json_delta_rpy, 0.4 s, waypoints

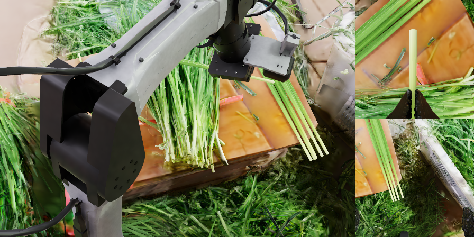R 270 -248 309, 46 2 -89, 3 -100 0, 94. L 351 -33 146, 8 -25 -97, -95 29 -15, 5. Camera -7 16 688, 43 12 -89, 5 -99 -10

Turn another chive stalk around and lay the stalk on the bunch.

{"right": {"position": {"x": 0.0, "y": 0.0, "z": 0.1}}, "left": {"position": {"x": -37.1, "y": -87.1, "z": -11.7}, "rotation": {"roll": 0.0, "pitch": 1.0, "yaw": -31.9}, "grip": 0.04}}
